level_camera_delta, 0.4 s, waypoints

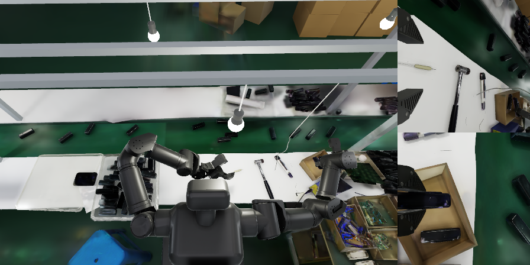R 752 1239 532, -2 96 29, 100 0 7, 28. L 180 1175 482, 64 68 37, 44 6 -89, 72. Camera 1341, 0 85 52, 100 0 0

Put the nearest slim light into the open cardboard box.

R500500500500500500486 L472507595476425483501
